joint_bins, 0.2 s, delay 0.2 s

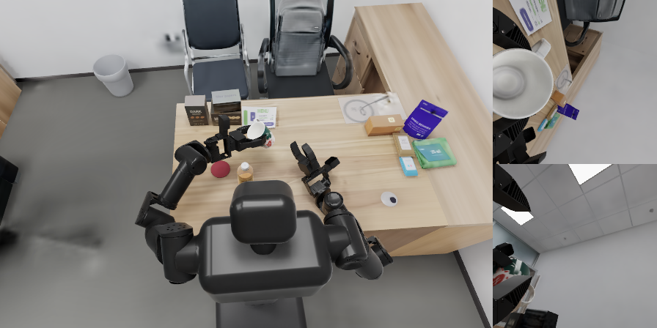R joints 8 -32 12 -106 -110 10 48, 454 -190 225, 63 41 66, 62 25 -74, 94. L joints -37 31 -33 -107 67 41 -10, 523 -57 205, 42 -89 -17, -81 -45 37, 88. Camera -164 41 1175, 48 -2 -87, -7 -100 -2

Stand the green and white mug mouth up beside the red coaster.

128 128 128 128 128 128 128 255 114 135 113 135 114 141 127 161
